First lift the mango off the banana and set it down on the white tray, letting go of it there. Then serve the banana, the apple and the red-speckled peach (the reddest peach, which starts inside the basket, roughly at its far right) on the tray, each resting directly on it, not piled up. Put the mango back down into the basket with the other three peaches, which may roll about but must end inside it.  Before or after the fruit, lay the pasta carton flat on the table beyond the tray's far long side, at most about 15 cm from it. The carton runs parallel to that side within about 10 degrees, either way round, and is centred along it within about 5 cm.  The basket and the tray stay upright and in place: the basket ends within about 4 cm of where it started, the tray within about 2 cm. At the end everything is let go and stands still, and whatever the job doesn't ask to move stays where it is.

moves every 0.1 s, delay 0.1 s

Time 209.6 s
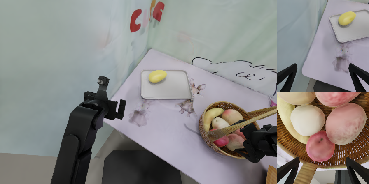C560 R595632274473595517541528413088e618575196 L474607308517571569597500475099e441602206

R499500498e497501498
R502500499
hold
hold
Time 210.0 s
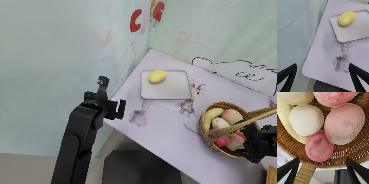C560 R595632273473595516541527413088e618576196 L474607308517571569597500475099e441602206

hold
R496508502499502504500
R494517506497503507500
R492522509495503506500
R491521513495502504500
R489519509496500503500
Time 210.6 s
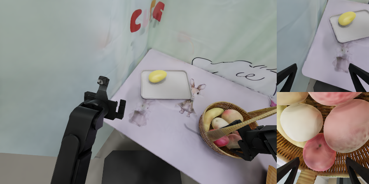C560 R593640276467594513537525411088e615579200 L474607308517571569597500475099e441602206

R490518505497500502500
R493515501497500501500
R494511502
R496505503
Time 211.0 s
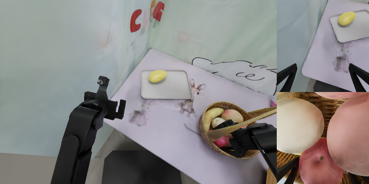C560 R591646277465593509536522409088e614582203 L474607308517571569597500475099e441602206

R497501503
R498499503500499500464
R498499503500499500464
R499499502500500500477
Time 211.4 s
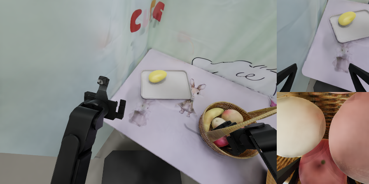C560 R590646277465593509536522409072e613583204 L474607308517571569597500475099e441602206

R500499501500500500481
R499499501500500500481
R500499502500500500481
R501492501503499500490
R503485499505499499490
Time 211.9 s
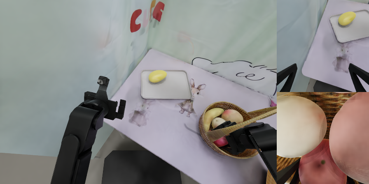C560 R590646278465593509536523410072e613583204 L474607308517571569597500475099e441602206

R504479496507499499490
R505477494508499499490
R506474492509499499490
R507472492509498499490
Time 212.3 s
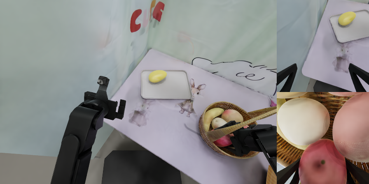C560 R591640277466592517538530412072e613581199 L474607308517571569597500475099e441602206

R503480493506499499490
R501490496e498496491
R500494499
R500496498
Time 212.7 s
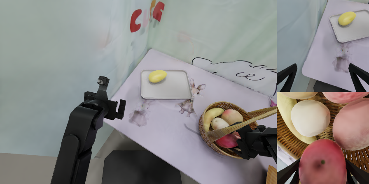C560 R592636275466592522539535415072e613579194 L474607308517571569597500475099e441602206

R501496498
R502496498
R501497498
R501498498
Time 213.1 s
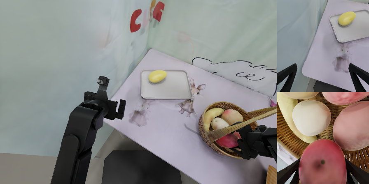C560 R592635275466591523539535415072e613579193 L474607308517571569597500475099e441602206

hold
hold
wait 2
R501493492503499500490
R502487485506498500490
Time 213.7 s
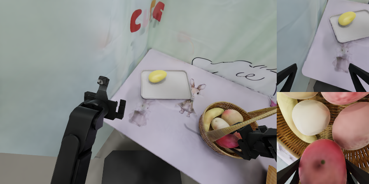C560 R593634275466591524540537416072e612577190 L474607308517571569597500475099e441602206

R499484477508497500490
R495483478509497500490
R487482477510497500490
R482483477511496499490
